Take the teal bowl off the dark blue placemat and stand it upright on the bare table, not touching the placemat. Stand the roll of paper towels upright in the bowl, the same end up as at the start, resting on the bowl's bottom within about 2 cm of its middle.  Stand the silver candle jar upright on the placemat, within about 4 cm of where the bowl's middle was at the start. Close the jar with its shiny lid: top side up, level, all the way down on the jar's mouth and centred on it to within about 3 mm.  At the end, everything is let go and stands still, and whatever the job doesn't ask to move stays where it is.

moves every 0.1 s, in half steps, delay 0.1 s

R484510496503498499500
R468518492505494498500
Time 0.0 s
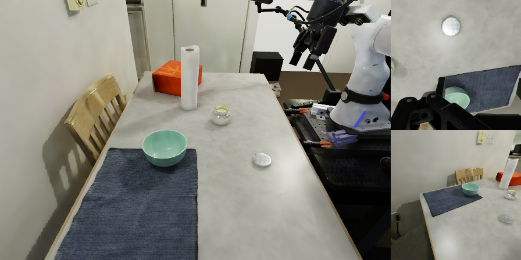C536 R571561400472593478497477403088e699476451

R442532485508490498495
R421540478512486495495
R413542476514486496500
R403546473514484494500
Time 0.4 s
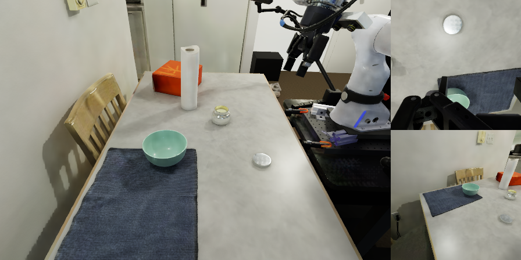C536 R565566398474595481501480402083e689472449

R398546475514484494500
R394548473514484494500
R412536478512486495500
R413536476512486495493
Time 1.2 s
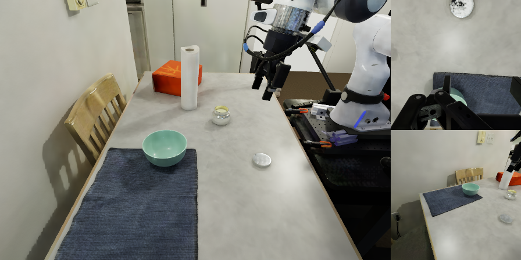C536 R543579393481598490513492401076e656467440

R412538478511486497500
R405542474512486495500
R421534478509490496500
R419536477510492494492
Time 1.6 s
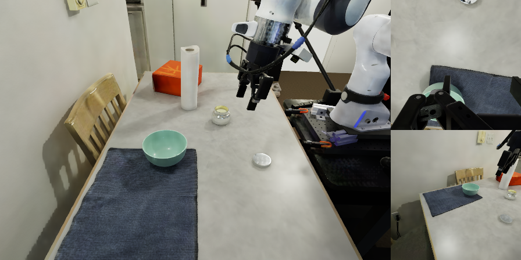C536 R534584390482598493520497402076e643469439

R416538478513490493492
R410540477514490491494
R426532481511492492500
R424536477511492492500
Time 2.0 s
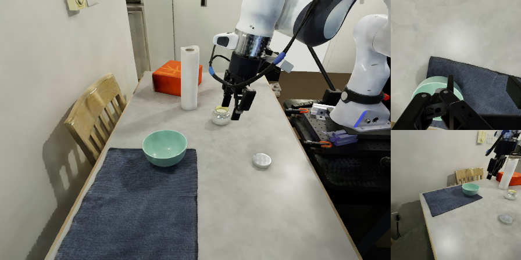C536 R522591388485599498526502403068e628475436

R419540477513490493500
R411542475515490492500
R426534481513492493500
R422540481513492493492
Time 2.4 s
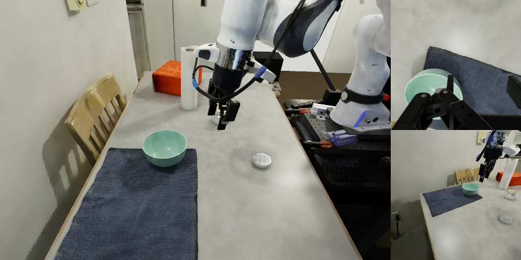C536 R513597384487599502532506405068e616481434

R418542483514492494492
R409546483514488494493
R423538486512490495500
R421542487512488495500
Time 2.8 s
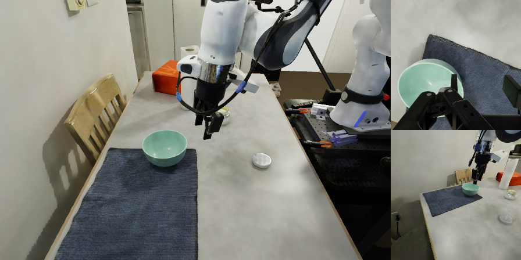C536 R504602382489599505535509407060e607489431

R422544488514488494500
R422542488514488494500
R427540488514488496500
R443528492511492497500
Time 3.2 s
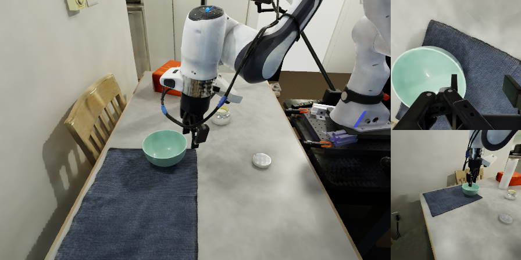C536 R495610380491599510540512409060e599500427

R452524497510492498495
R462520500508494498495
R465518502508494498500
R469516504508494498500
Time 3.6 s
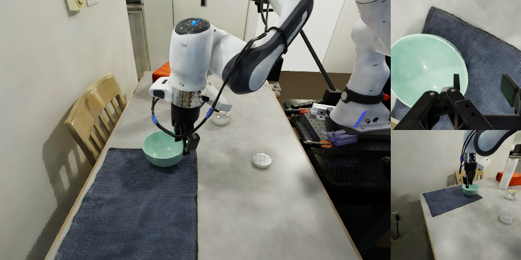C536 R490613378492599511542513410055e595506425

R473514504508494498500
R475514505507494499500
R475512505507494499500
R477512506507496499500
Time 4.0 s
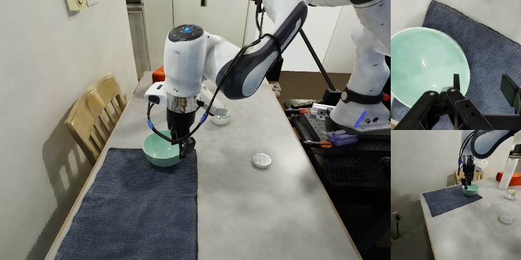C536 R487617378492599512543514411055e592511424

R481508506507496499500
R486504506507496499500
R487500507507496499500
R490496506507496499500
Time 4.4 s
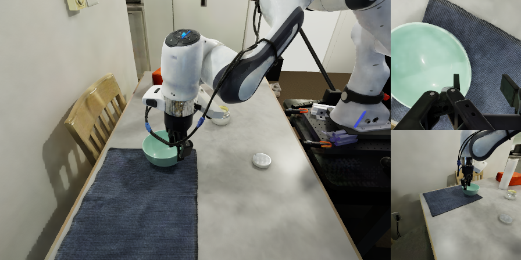C536 R486618378492599512544515411055e591513423

R491494509507496499500
R493496505
R494498503
hold
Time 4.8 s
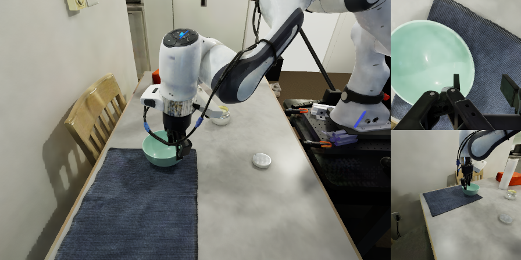C536 R485617379492599515545517412055e591514422

hold
hold
hold
hold
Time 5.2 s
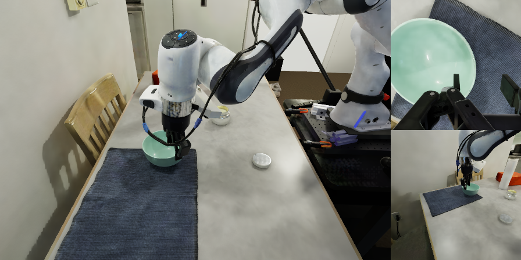C536 R485618379492598515545517413055e591515422

hold
R501518503500500500494
R499532506500500500494
R497534505
R495538504497500501492
R490536502496500503492
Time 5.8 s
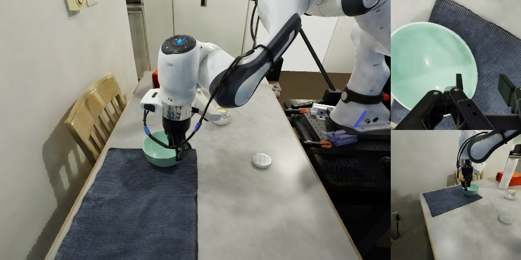C536 R486621380494598516545518413048e590517422

R487532500496500503493
R485528499
R486524497495500504500
R486522497495500504500
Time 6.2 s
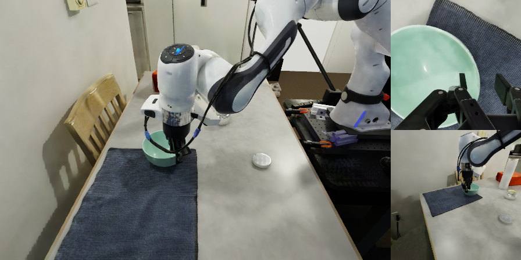C536 R485626381495598517545517413040e589519422

R486522497495500504500
R486522497495500504500
R487518495495500504500
R487512495495500504500
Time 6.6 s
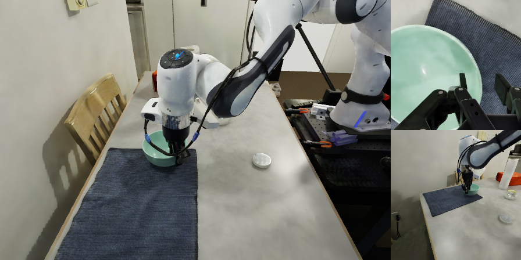C536 R485628381495598517545517412040e589521421

R488506493495500504500
R488504493497500505500
R489502494497498505500
R489504494497498505500
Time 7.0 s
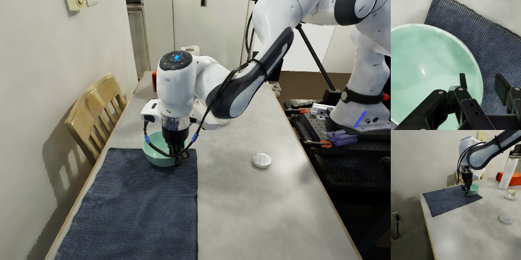C536 R485629381495598517545517412040e588522421

R493504496
R496504498
hold
hold
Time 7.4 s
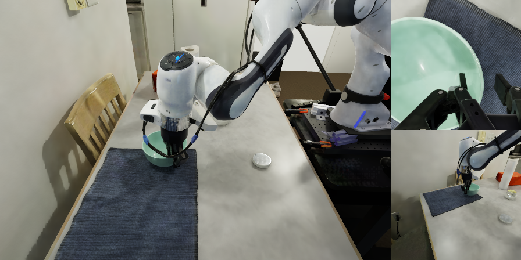C536 R483629381493599515545517412040e588522421

hold
R504498502
R504498502
R504500500
R504498500
R504498502
R504498502
R504498502
R504496502
R502496501
R502496501
R502496501
R502496501
R502496501
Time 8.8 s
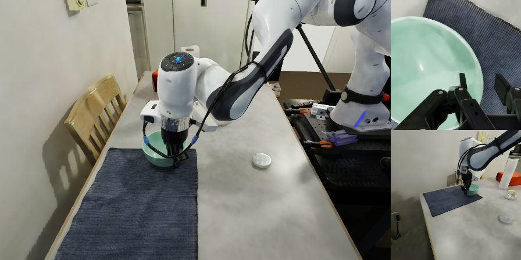C536 R483630381492599515545517413040e588522421

hold
hold
hold
hold
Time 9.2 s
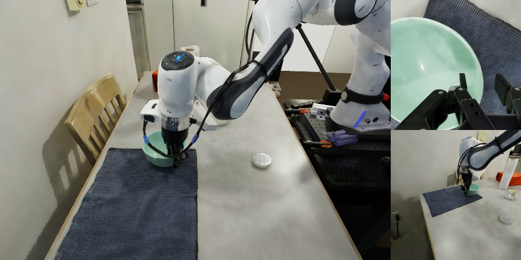C536 R484629381492598515545517413040e588521421

hold
R500500500498502499460
R500500500498502499460
R500500500498502499462
R500500500498502499472
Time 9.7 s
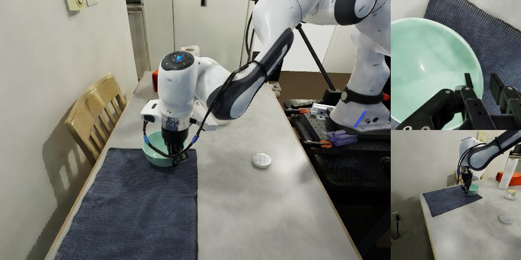C536 R484629381492598516545517413018e588521421

R500500500498502499482
R501500498498502499492
hold
hold
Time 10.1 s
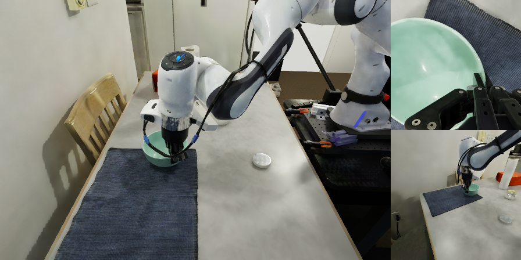C536 R484629381492598515545517413004e588521422

hold
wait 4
R504484500
R508466502
R527444526500506500497
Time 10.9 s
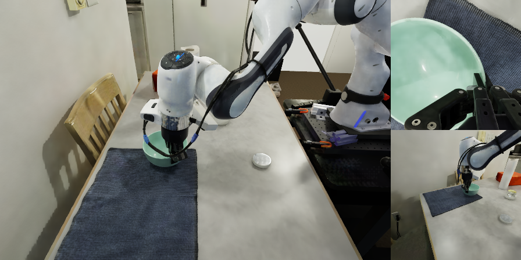C536 R483628381492599515545516412004e589519422

R545424551500512500497
R561426573503514499497
R567434583503516499497
R570446585500516500497
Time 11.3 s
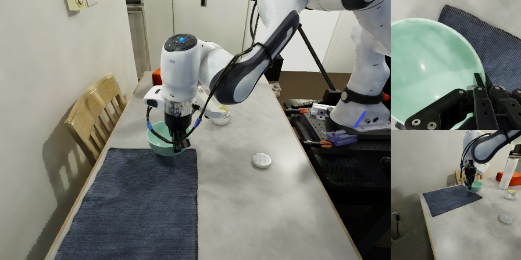C536 R488619388494599516539517409004e592510426

R556466561499512502497
R556474561501512503497
R555476566501512503497
R558474574501514503497
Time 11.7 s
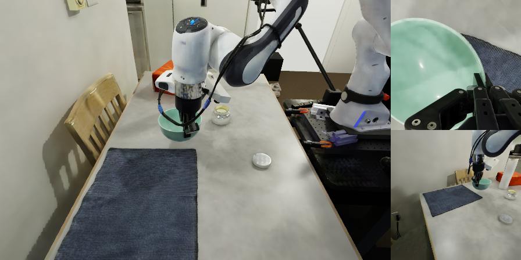C536 R496615398496599516533516407004e598499431

R544476558500510504497
R544474562500512504497
R547476564500512504497
R552476573500514504497
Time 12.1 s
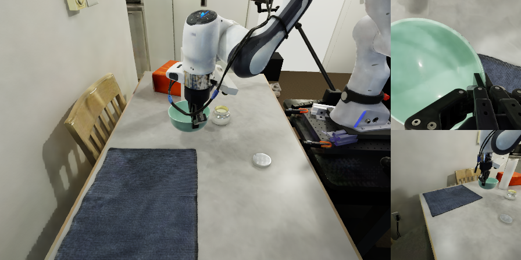C536 R502612408497599516527517405004e603492434

R540478557500510504497
R540476560500512504497
R544476562500514504497
R548474571500514504497
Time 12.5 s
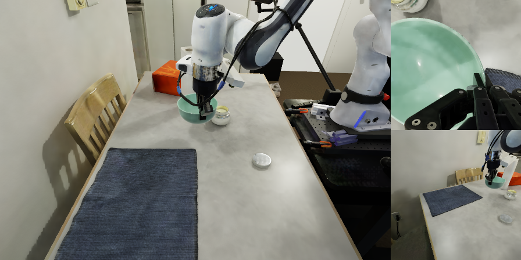C536 R508610416498599517521517404004e608487437

R537478554500510504497
R540476557500510504497
R540476560500512504497
R546474570500514504497
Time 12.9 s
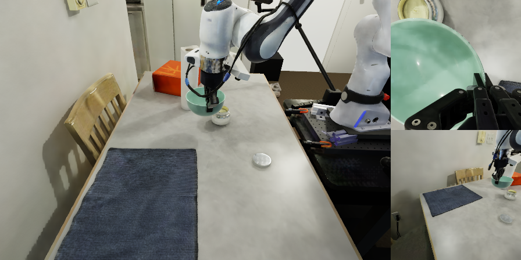C536 R514609426500598517514517403004e613482440

R534476555499512506497
R535474557499512506497
R538474561499512506497
R543474568500514504497
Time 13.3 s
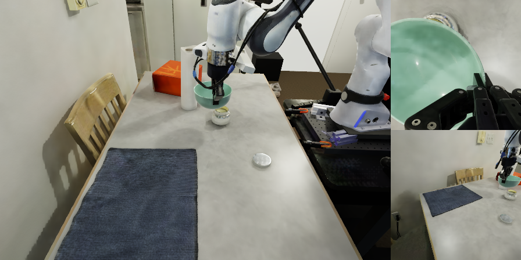C536 R521606437501599517506517402004e620478443

R531476553500510504497
R532476555500510504497
R534476559499512506497
R540476569499512506497
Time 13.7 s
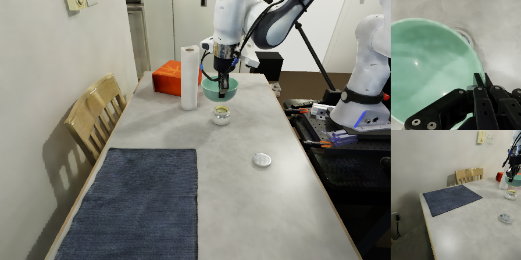C536 R527604446503598517500517401004e625475445

R530478555499510506497
R531480557500510504497
R534482559500510504497
R539486571500510504497
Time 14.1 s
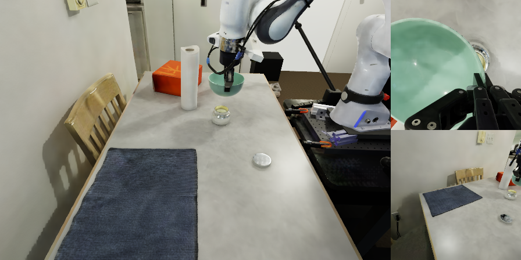C536 R534603456504598517492517402004e630473447

R527488555499508506497
R528496558499508506497
R529504561499506506497
R536510569500508504497
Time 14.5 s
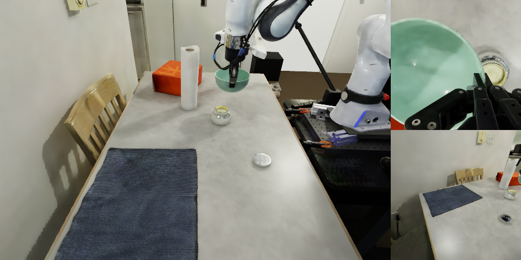C536 R539604464505599517485517403004e634471449

R524506553500504504497
R520518552502502505497
R517530552502502505497
R521544559503502504497
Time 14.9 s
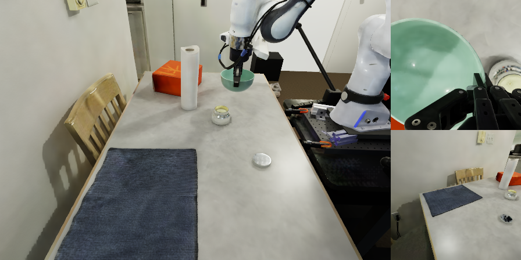C536 R545607472506599515479516404004e635471451

R512536550
R504550543503498504497
R495558536
R492564532504496502497
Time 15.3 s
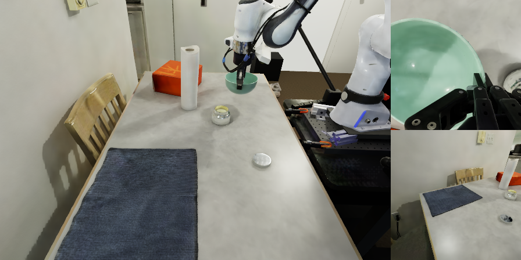C536 R550614478506599515475516404004e633472452

R490562531504496502497
R486544526504496502497
R483536523505496503497
R481530519505494503497
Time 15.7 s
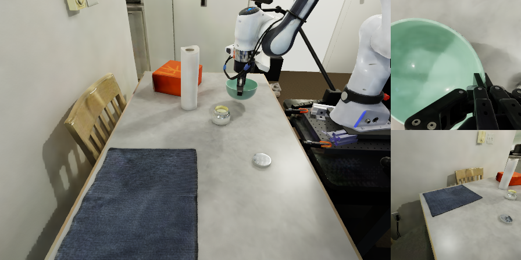C536 R552623481506599514474515405004e627474454

R479528518505496503497
R478526516504496505497
R478524516504496505497
R478522516505496503497
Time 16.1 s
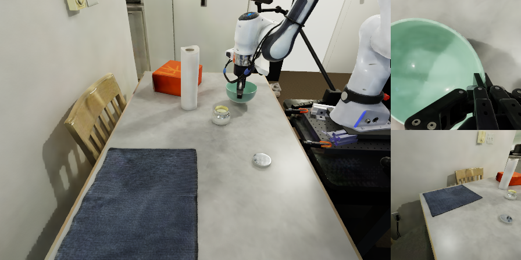C536 R552626481506599514474515405004e624476454

R480522516504496502497
R480522516
R478516516505496503497
R476510515504496505497
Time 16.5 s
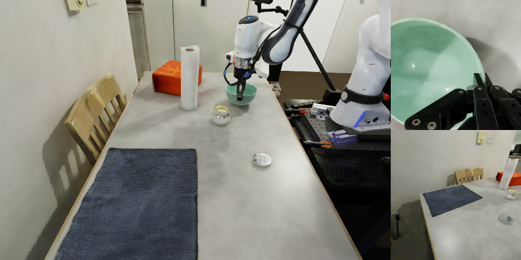C536 R553629482506599514475515405004e622477455

R475506514504496505497
R475504514504496502497
R477504513
R477504513
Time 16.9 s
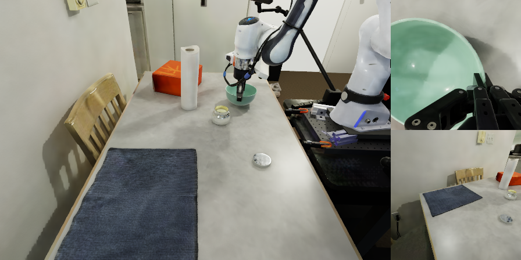C536 R552630482506599515475516405004e621477455

R477504513
R483502511
R490502506
R496502503
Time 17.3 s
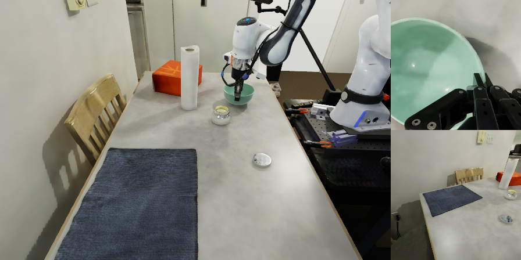C536 R550630483505599516476517404004e620478455

hold
hold
hold
R503500499500500500527
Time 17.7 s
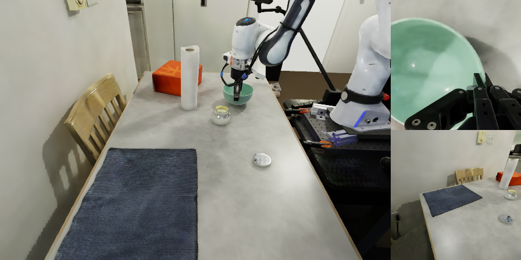C536 R549630483505599516476517404004e620478455

R503500499500500500527
R503500499500500500525
R501500498499500502515
R501498498499500502506
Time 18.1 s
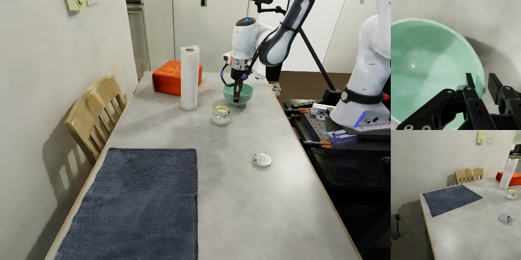C536 R549630484505599516476517404031e620478455

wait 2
R504498497
R504498497
R504498497
R504498497
hold
R501480498
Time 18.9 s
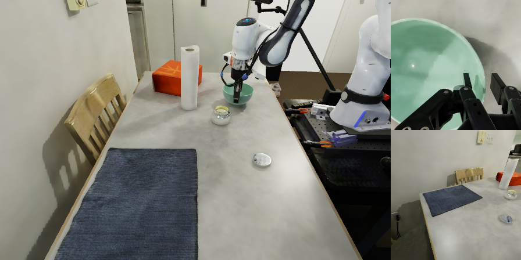C536 R549630484504599516476517404030e621478455

R501462498
R500424496
R501392494
R498362490499500497506
R496342486497498496506
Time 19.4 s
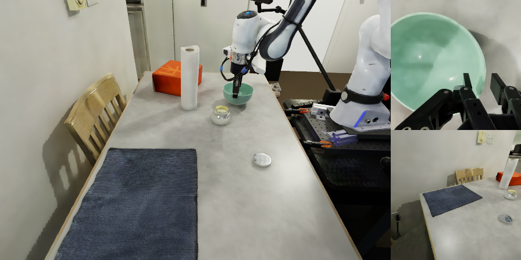C536 R547620484503599517475517405031e627475454

R482336486496498495510
R473338488493498496505
R454346489493496496511
R442358489491496495507
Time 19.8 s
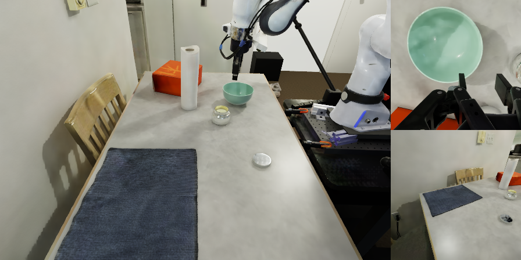C536 R544599484502599516474516405042e639470452

R423372491488496496513
R408382494488494496508
R391398496487494495515
R376412499487494495509
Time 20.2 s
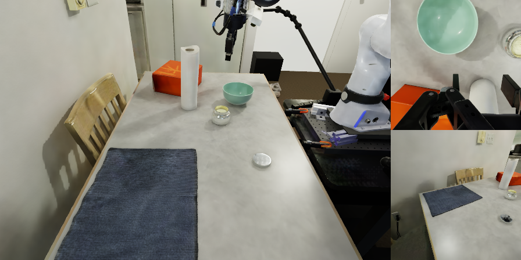C536 R534579485500599513474513404057e642469452

R374438498486494492517
R377458500486494492509
R384470501488494493508
R414484499490494493500
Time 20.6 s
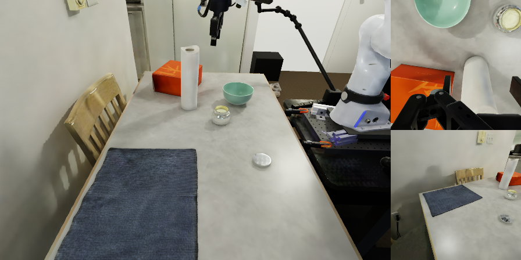C536 R517566487498600508474507404075e632472453

R417490499489494494510
R420492498489494494510
R420492498489494494508
R424494498489494494500
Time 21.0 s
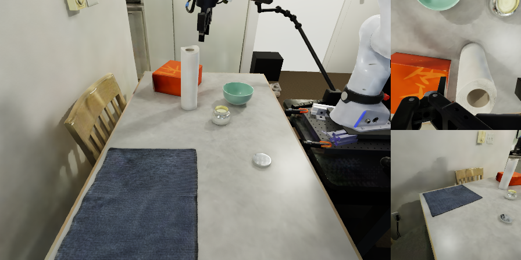C536 R507564488498600506475505403085e623477455

R439498495489494494500
R452510492491494495500
R463518489491494495500
R469522486492496494500
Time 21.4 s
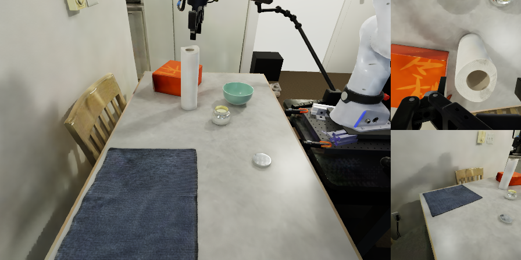C536 R501564490498600504475503403085e617480456

R474522484492496494500
R477520483493494496500
R479518484493494496500
R479518484493494496500
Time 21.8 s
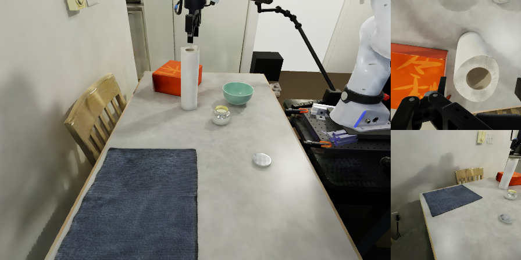C536 R498568490499600503475503403085e614482457

R476516485493494496500
R479512484492494498500
R482508483492494498500
R485504485495496497500
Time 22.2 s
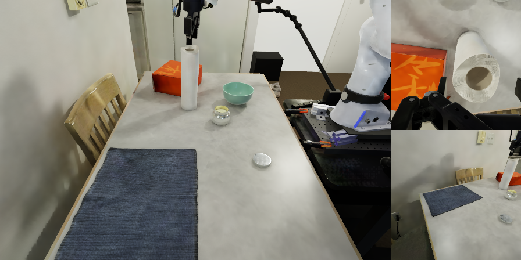C536 R497569490499600503475502403085e612483457

R486502484495496497500
R486502484495496497500
R488504484495496497500
R491504486495496497500
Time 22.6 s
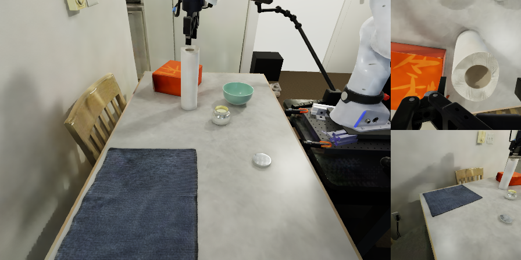C536 R496569489499600502475502403085e612484457

R493504492496496498500
R497502496
hold
hold
